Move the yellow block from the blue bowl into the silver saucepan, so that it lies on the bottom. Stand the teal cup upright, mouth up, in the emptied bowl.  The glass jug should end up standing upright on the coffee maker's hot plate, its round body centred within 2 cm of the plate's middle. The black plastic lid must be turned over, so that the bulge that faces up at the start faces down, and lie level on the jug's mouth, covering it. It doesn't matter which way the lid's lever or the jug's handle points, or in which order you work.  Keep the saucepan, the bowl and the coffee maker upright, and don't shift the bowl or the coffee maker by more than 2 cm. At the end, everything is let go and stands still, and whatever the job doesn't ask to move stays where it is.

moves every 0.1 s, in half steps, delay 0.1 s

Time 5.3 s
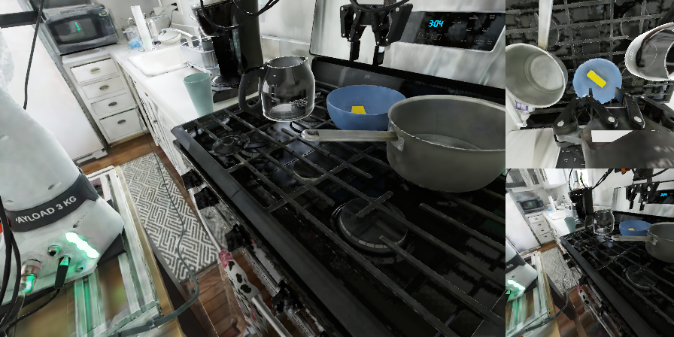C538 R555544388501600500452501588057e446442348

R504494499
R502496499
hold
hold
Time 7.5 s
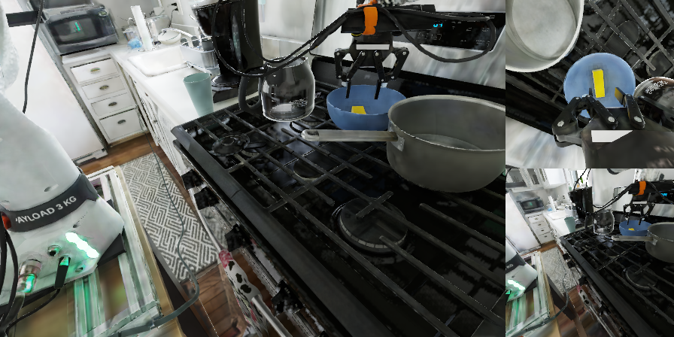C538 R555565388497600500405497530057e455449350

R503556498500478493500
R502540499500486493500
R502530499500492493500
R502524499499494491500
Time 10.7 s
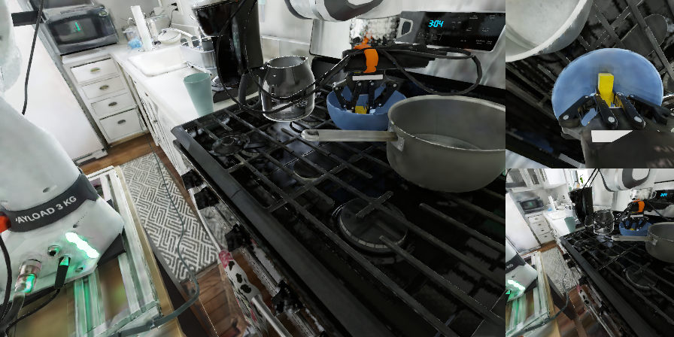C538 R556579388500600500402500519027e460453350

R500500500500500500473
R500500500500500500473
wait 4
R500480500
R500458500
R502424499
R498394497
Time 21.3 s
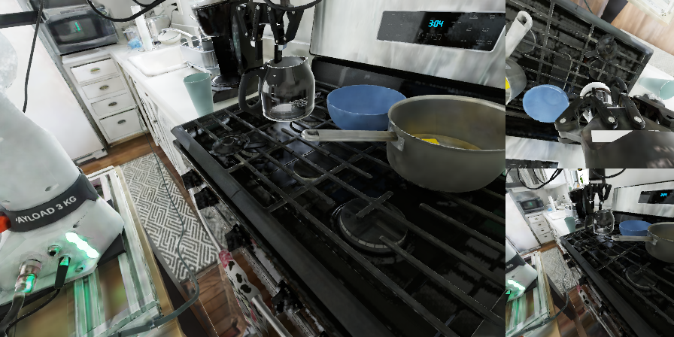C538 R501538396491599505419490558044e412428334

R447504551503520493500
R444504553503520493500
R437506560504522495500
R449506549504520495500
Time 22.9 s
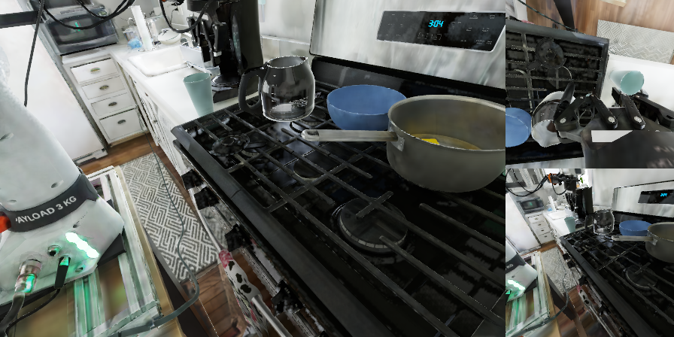C538 R466543424491599508436488576044e403428335

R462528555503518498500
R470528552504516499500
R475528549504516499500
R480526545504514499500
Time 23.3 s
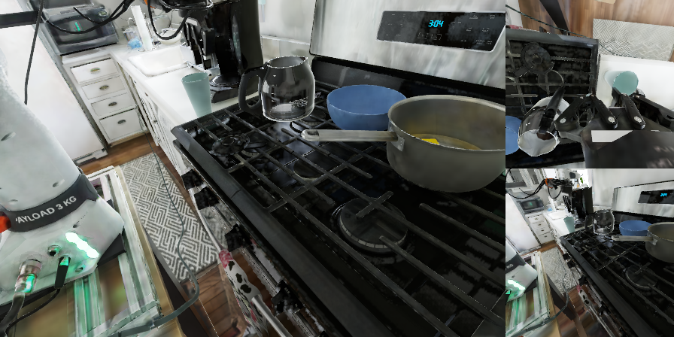C538 R459546431491599509440488579044e403428337

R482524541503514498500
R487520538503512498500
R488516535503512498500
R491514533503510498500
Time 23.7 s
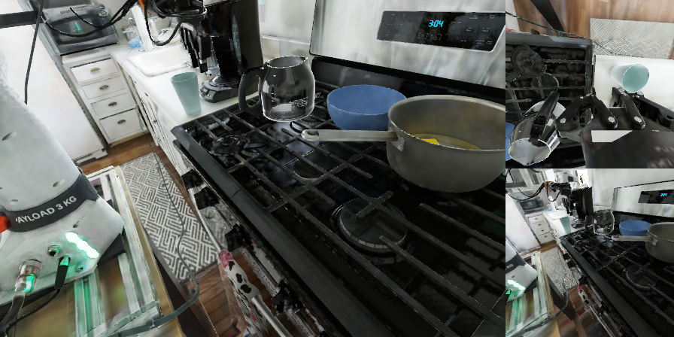C538 R456548433491599509442488581044e404428338

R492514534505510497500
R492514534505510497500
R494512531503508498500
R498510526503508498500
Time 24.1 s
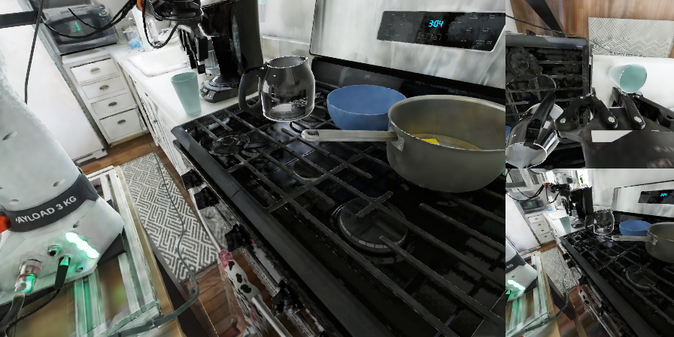C538 R454550436492599509444487582044e405429339

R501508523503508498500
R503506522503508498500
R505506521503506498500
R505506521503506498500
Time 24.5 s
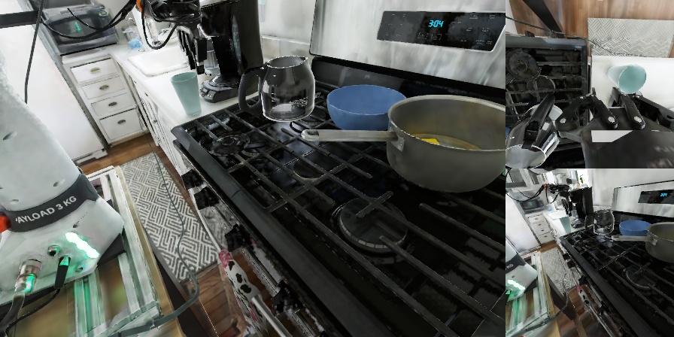C538 R454550436492599510444487582044e405429339

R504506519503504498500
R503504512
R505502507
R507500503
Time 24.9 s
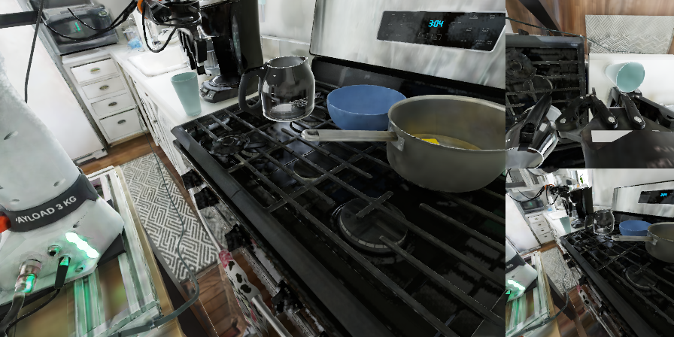C538 R453551439492599512446486583044e406429340

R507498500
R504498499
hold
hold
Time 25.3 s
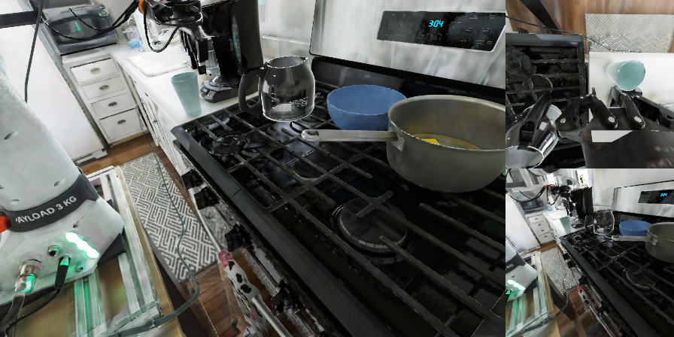C538 R454551439493599512446486583044e407429341

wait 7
R481502504492508513500
R460504513486514526500
R445506523480518538500
R436506534480520545500
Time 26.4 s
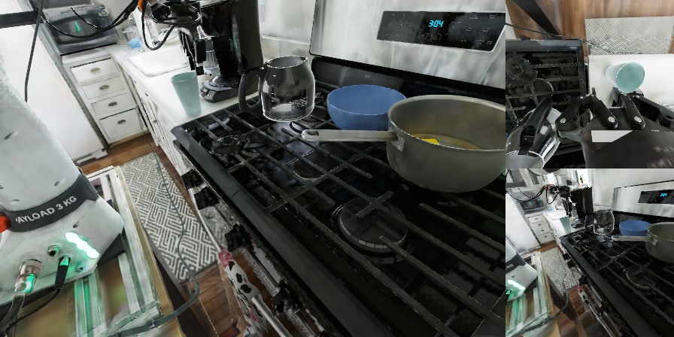C538 R451551438487599507451488586044e409429343

R435508540480522548500
R436510541480522548500
R451524534484516537500
R463532528490512528500
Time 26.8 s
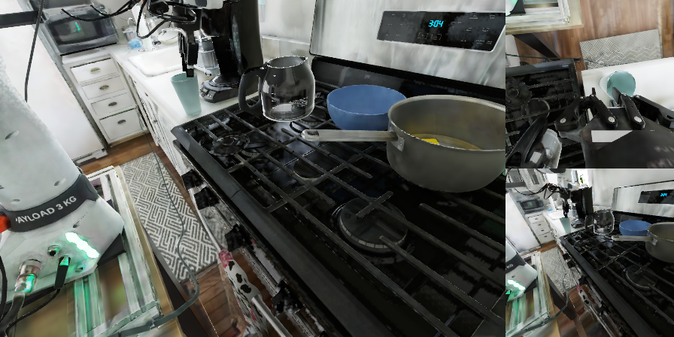C538 R443553442468595499462489592044e416431349

R473536521494508519500
R479524515497504514500
R483516514500504510500
R487512513502502506500
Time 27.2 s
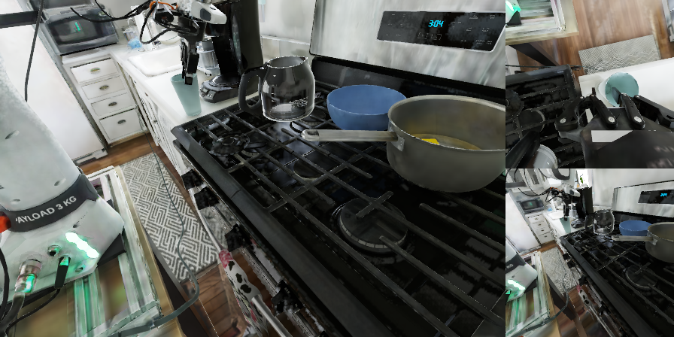C538 R441559443463593496465489593044e422433353

R489512512503502505500
R492514513503502505500
R493516512
R495518513
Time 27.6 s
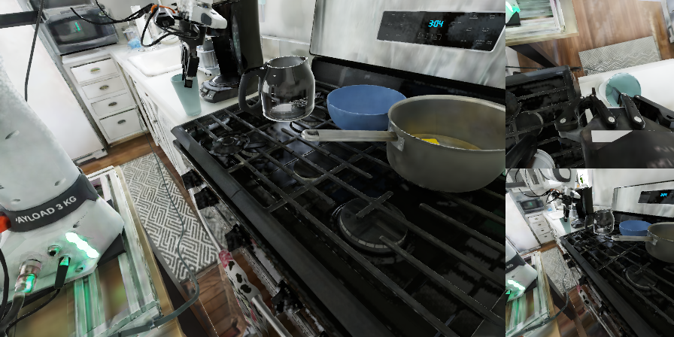C538 R440561443462592496465490593044e423434354

R495518513
R495512511
R495506511
R495502511
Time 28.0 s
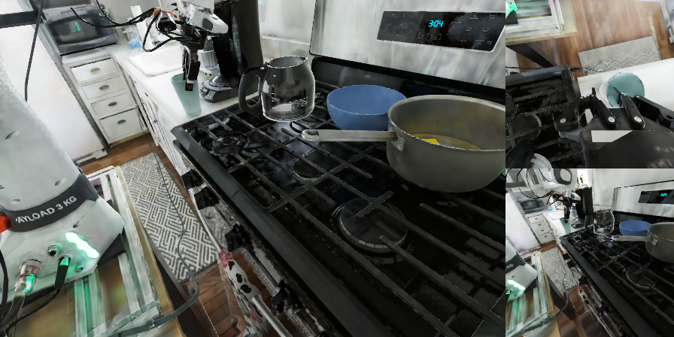C538 R440563443461592496465490593044e424435355

R497498509
R497498509
R497498509
R496498508
R495498506
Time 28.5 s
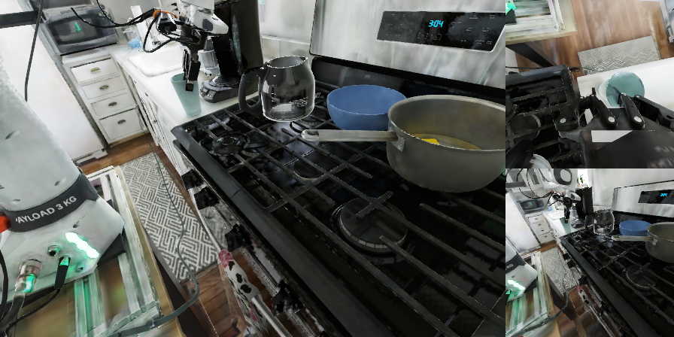C538 R440563444461592497466489593044e425435356

R496498505
R498500501
hold
hold
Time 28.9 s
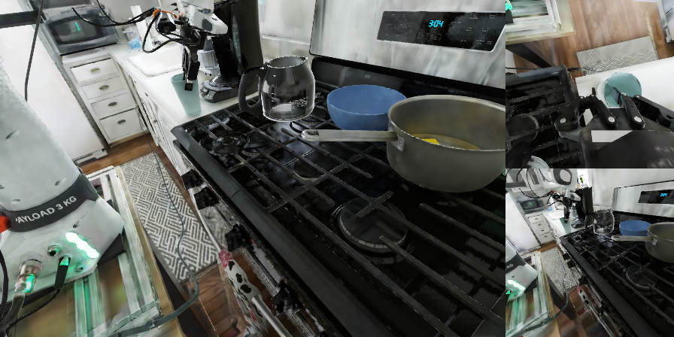C538 R440563445460592498467488593044e425435356

hold
hold
R501500497500500500460
R501500497500500500460
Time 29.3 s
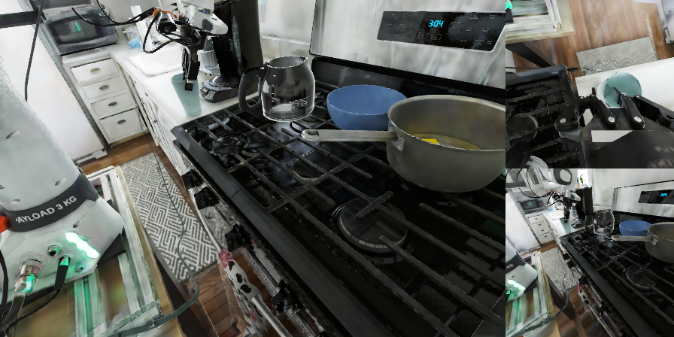C538 R440563445460592498466487593043e425435356

R501500497500500500460
R501500497500500500468
R499500498500500500477
R499500498500500500486
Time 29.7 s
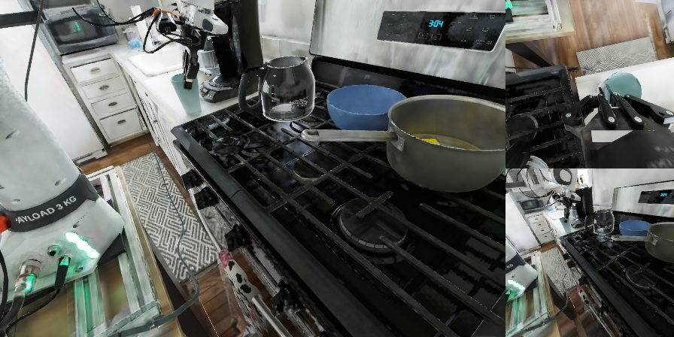C538 R440563445460592498466487593010e425435356

R499500498499500498495
R499500498499500498495
R499500498499500498495
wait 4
R501458497
R502414496
R525380483
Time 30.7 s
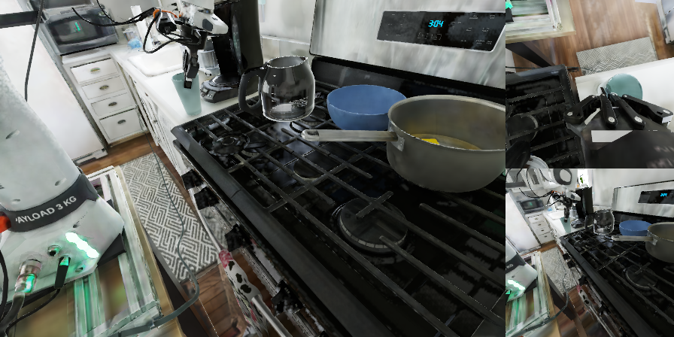C538 R440562445460592498466487593006e424435355

R546356468
R579358448
R601370431
R614386422
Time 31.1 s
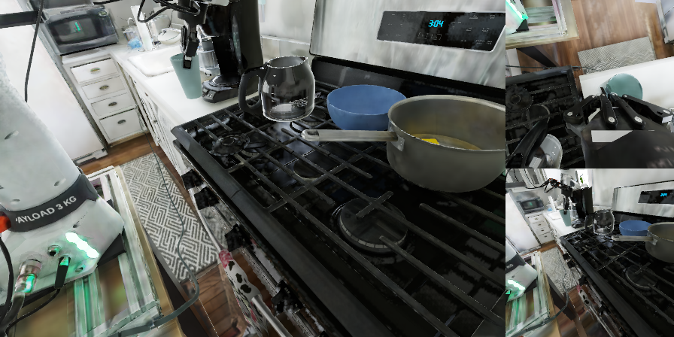C538 R446545442462592498466488593006e418432349

R619396419
R620402420
R619404423
R608416431
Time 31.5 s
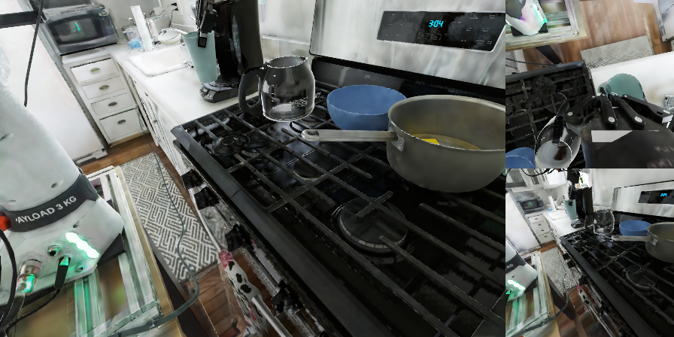C538 R463531430462592499467487594006e416430343

R596428439
R585438444
R562454460498496504495
R565460460496496505495
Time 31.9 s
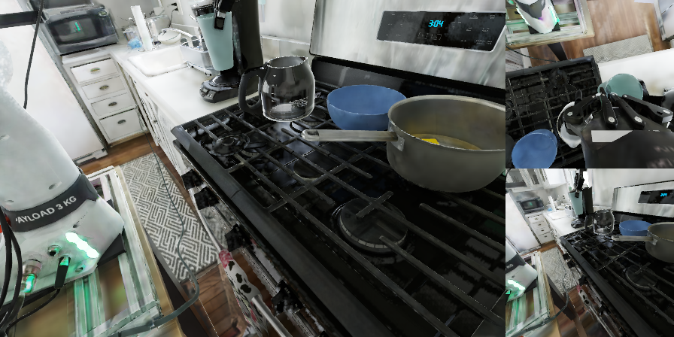C538 R478521421462593500468487594006e418430342

R571462459496496505495
R584460452496496505495
R572466460496496505495
R575468458496496505495
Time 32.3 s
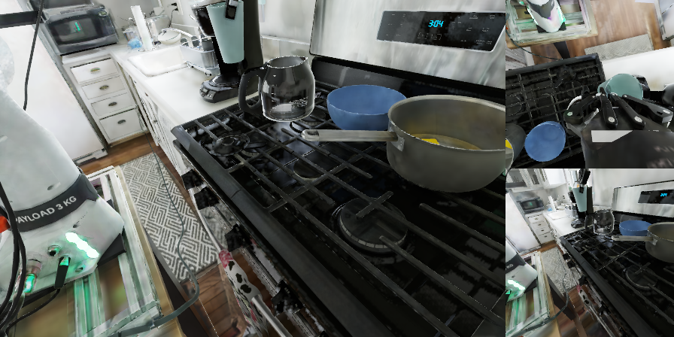C538 R487516415462593500468487594006e421430341

R579470456496496505495
R588470452496496505495
R574474459496496505495
R579478456496496505495
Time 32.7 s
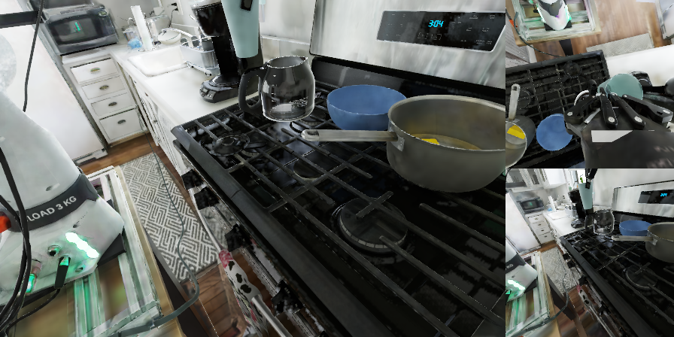C538 R497513410463593500468487594006e425432342

R582480453496496505495
R590480451496496505495
R575482458496496505495
R580486457497496507495
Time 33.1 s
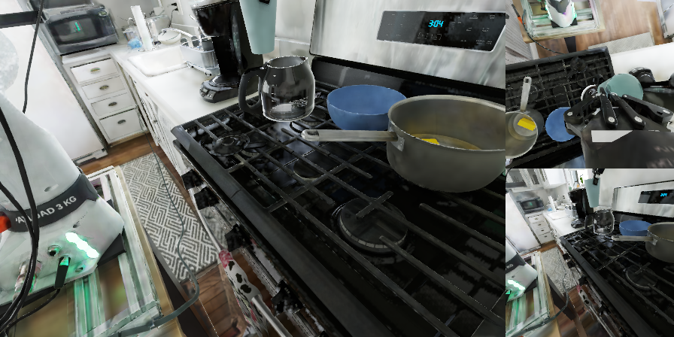C538 R507511404463593500468487594006e431434343

R585492454496496505495
R594494450496496505495
R580496457498496504495
R582502456499496506495
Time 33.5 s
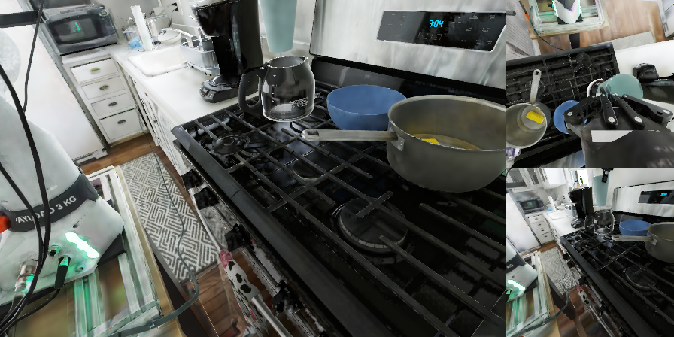C538 R516511399463593499467487594005e437436344

R583508455497496507495
R590512451496496505495
R578510458496496505495
R579518460496496505495
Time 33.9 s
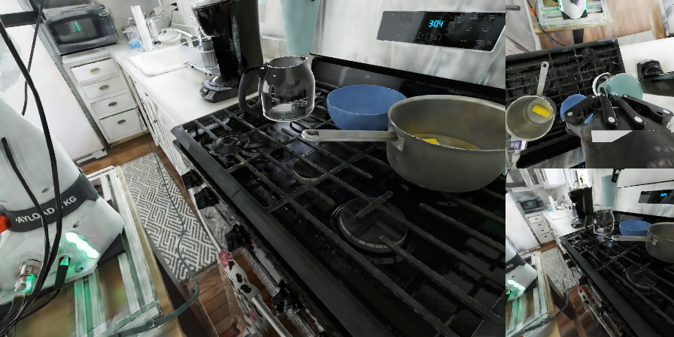C538 R526512394462593500467487594005e444440345

R581524459496496505495
R588532454498496504495
R573526462498498504495
R575532461499498506495
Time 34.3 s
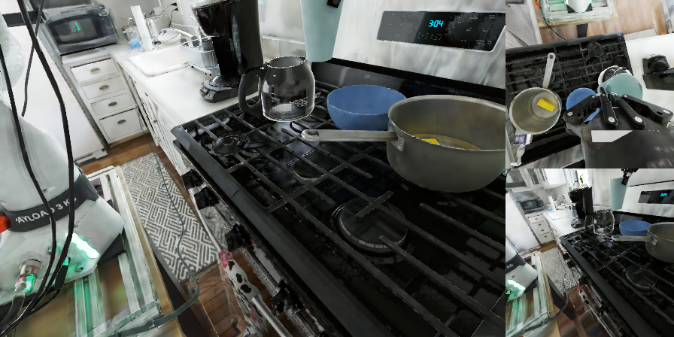C538 R538517389463593500467487594005e453446346

R575538461496498505495
R583544458496496505495
R569536462496496505495
R567544464498496504495
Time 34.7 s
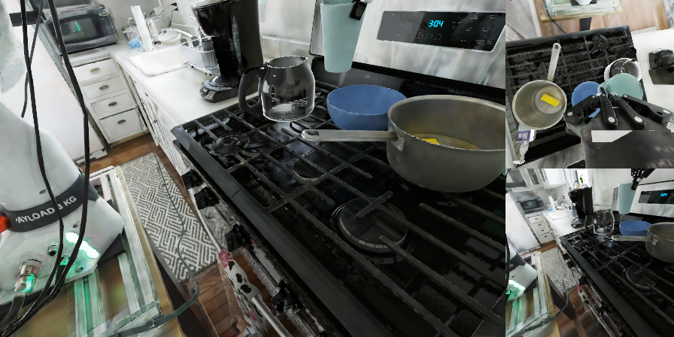C538 R546522385462593499467487594005e460452346

R569552462
R572558460
R558546465
R545560469
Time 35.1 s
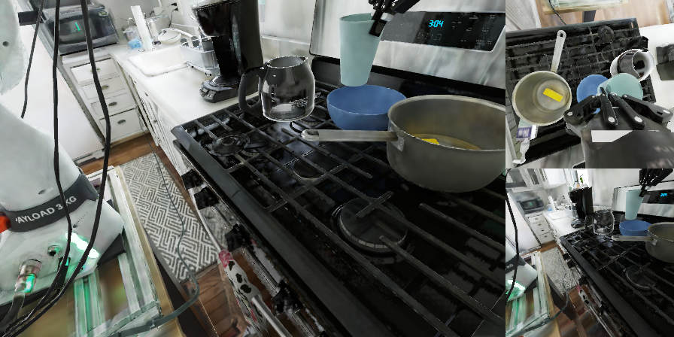C538 R555530382462593499467487594005e467460347

R532566476
R524570479
R522558483
R520554484
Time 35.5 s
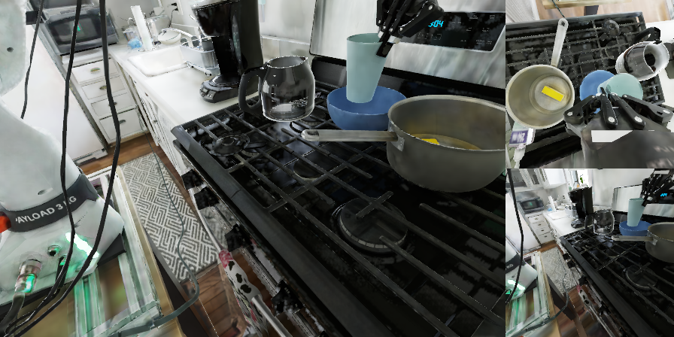C538 R558541380460592499467487593005e472467347

R515546483
R512542482
R509538482
R506534481
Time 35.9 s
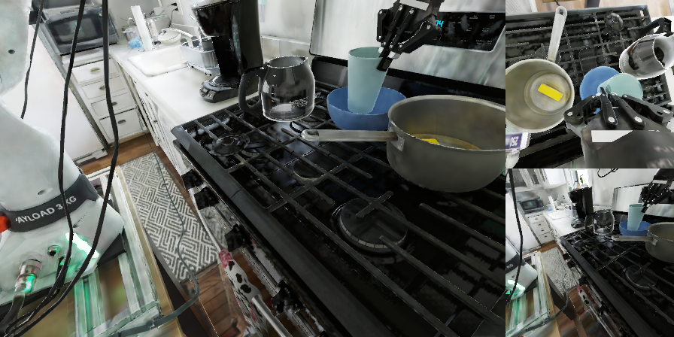C538 R559546380461592499467487593005e473469348

R506530481
R506528481
R506526481
R506528481
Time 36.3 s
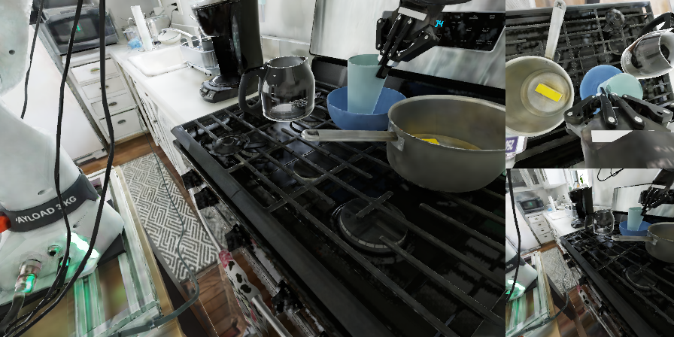C538 R559550380461592499467487593005e473469348

R505524482
R505518482
R505512482
R505508482
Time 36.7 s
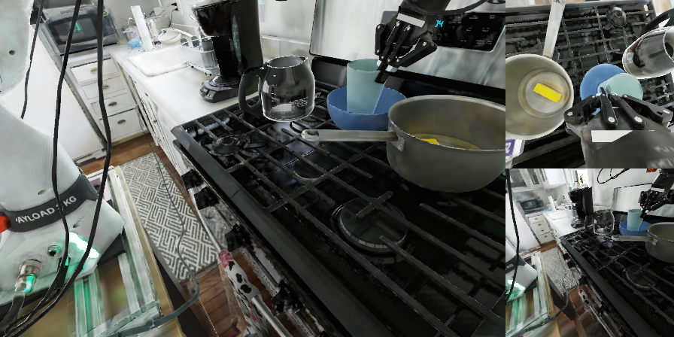C538 R559552380461592499467487593005e474470348

R505508482
R505508482
R504506485
R504506488
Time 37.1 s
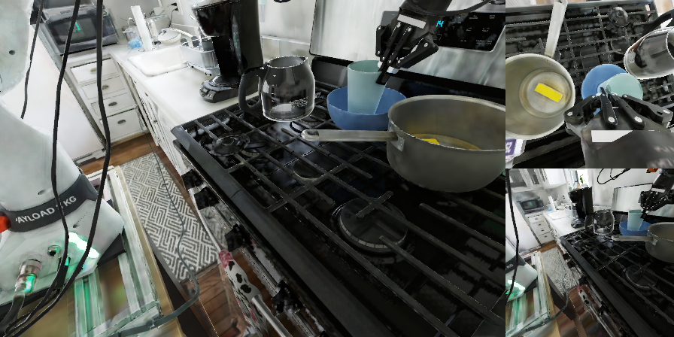C538 R560552379461592498466488593005e474470348

R503504493
hold
hold
hold
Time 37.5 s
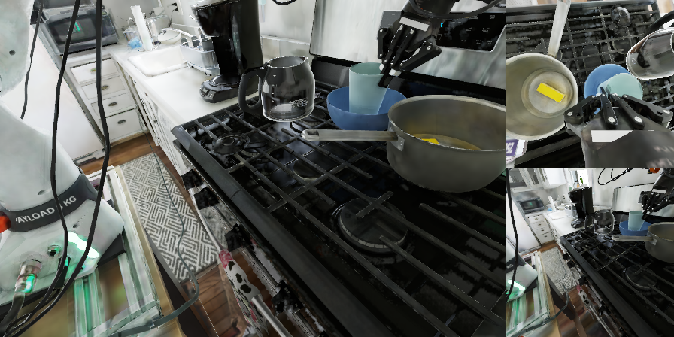C538 R560553378461592498466488593005e474470347

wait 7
R499498503500500500532
R501498502500500500532
R501498502500500500530
R500498500500500500521
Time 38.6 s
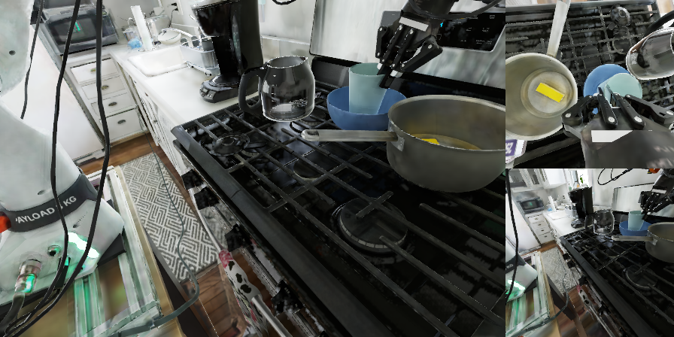C538 R560553378461592498466487593024e474470347

R500498500500502500513
hold
hold
hold
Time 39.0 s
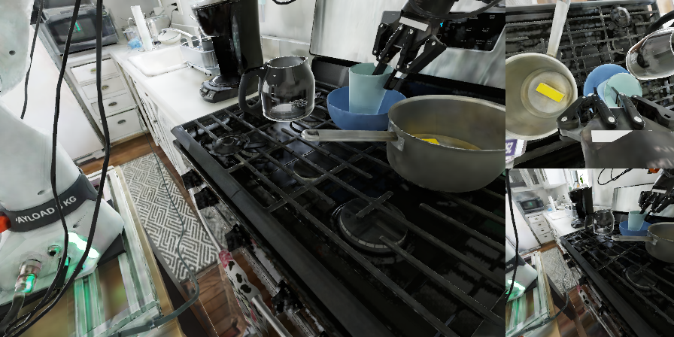C538 R560552378461592498466488593037e474470347

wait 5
R500480500
R500460500
R499440498
R493426497
R465434495497508499500
R439446493497516495500
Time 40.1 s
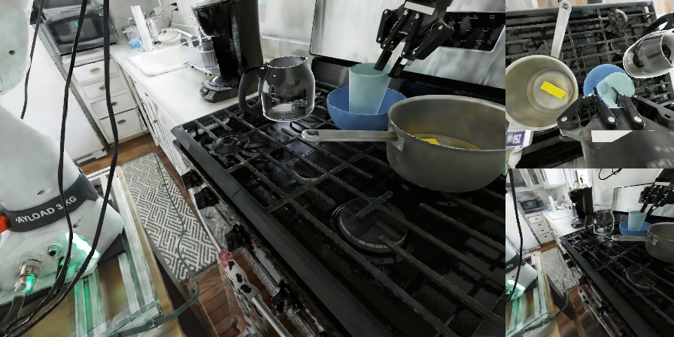C538 R561546378462593498466488593037e473468347

R408472490495522493500
R386492489495526489500
R389504491496522491500
R378514489496524491500
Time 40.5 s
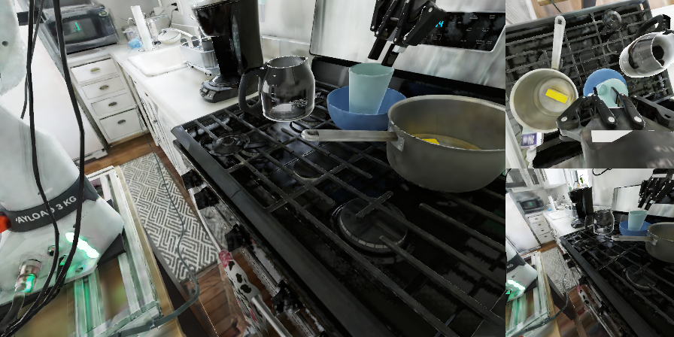C538 R556541378467594500475492596037e465457345

R373520485498526489500
R383520485498524489500
R378522484498526487500
R377522487497528485500
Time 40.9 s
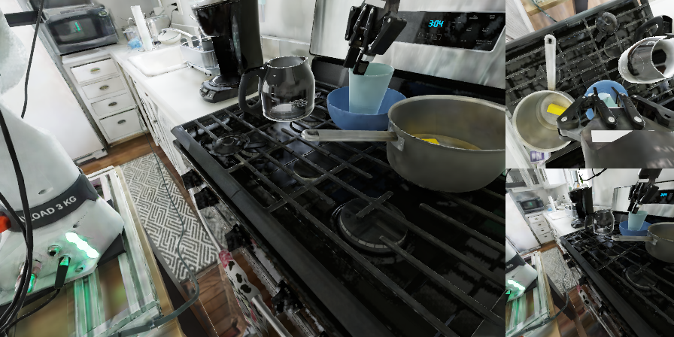C538 R543544377472596500485495599037e452444343

R373524488499530484500
R370528487498530482500
R372530486498530482500
R373532485498530482500
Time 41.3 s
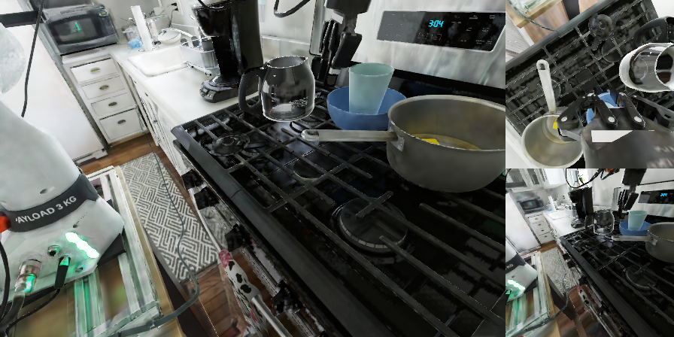C538 R528548376480598501500499600037e437435339

R376534486498530482500
R381536485496530481500
R383536485496530481500
R386540486495528482500
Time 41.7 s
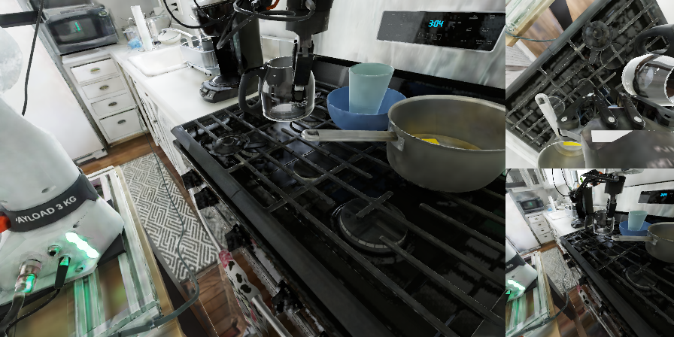C538 R515554375487599502513499599037e425431336

R391542485495526482500
R402540485495524482500
R422530485497518485500
R443530488498512489500
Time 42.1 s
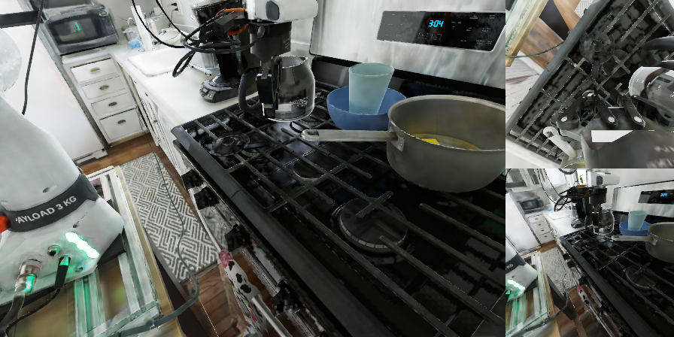C538 R500561374495600501527500596037e415429334

R462530490499508491500
R474532494498506494500
R478530496498504494500
R482528498
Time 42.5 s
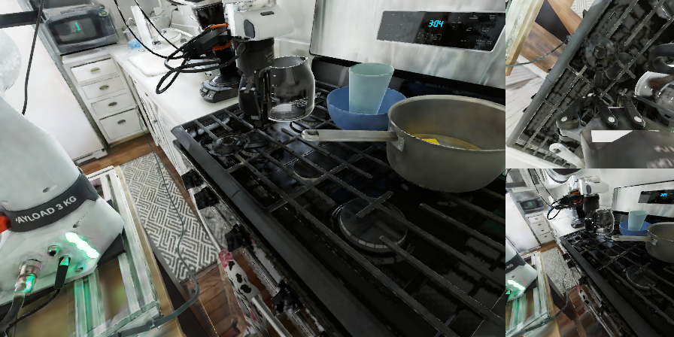C538 R496565373498600501531500595037e412428333

R484526499
R487526499
R490526500
R490526500497502499500
